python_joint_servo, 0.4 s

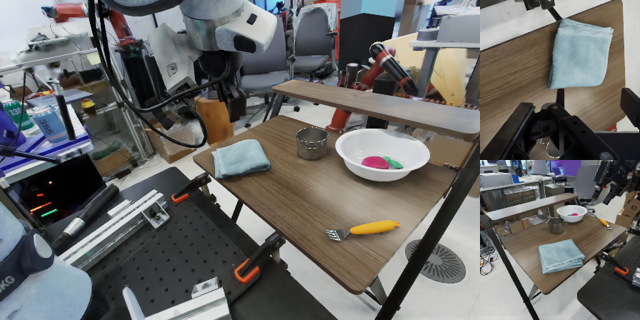R joints 21 -15 -14 -159 47 154 -20, 424 93 244, 22 42 -88, 21 86 47, 60. Camera 183 -328 425, 42 72 -55, 80 -58 -14
arm.servo_j([0.363, -0.262, -0.250, -2.769, 0.823, 2.685, -0.346])
arm.gripper.move(0.060)

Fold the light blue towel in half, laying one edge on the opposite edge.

arm.servo_j([0.480, 0.054, -0.345, -2.645, 1.489, 2.633, -0.907])
arm.gripper.move(0.051)
